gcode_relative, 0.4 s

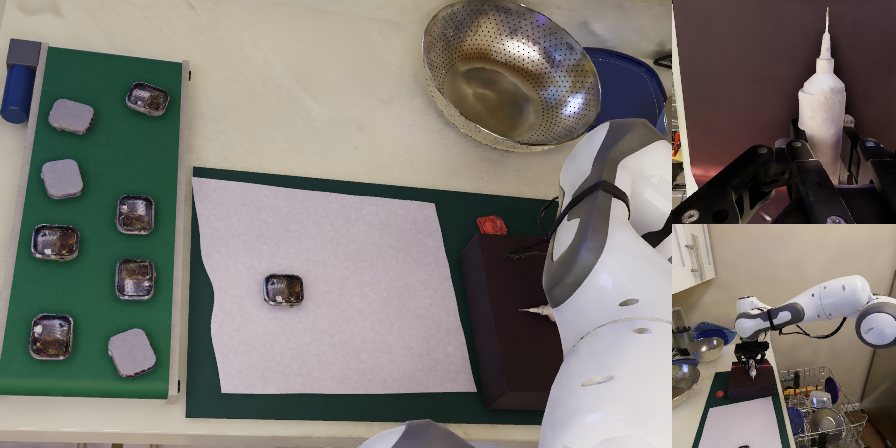R 489 -571 77, 0 2 -100, 100 -7 0, 27. Camera 145 -9 859, 49 -30 -82, -16 -96 25

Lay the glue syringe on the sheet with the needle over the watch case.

G91 G1 X12.7 Y45.5 Z25.9 A0.0 B0.0 C0.0 S0.0
